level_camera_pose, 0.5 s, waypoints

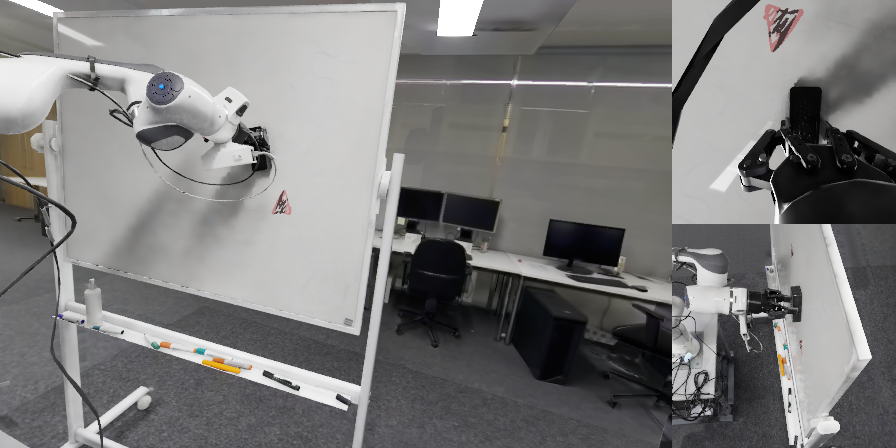R -231 -9 907, 29 26 92, -94 25 23, 51. Camera 702, 2 20 98, 99 -11 0
R442498477529526592406525523051

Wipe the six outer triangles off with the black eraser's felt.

R453521473531526591407526525012
